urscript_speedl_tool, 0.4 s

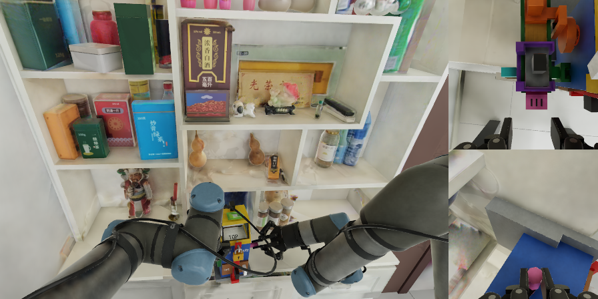R 141 724 582, -79 58 19, 16 50 -85, 16. L -32 653 456, -2 98 19, 98 -2 19, 42. Camera 817, 2 50 87, 100 -3 0

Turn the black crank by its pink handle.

speedl(in_tool([0.006, -0.008, 0.004, 0.00, 0.00, 0.00]), a=5) # right
rq_move(255) # right
speedl(in_tool([0.000, 0.000, 0.000, 0.00, 0.00, 0.00]), a=5) # left
rq_move(132) # left
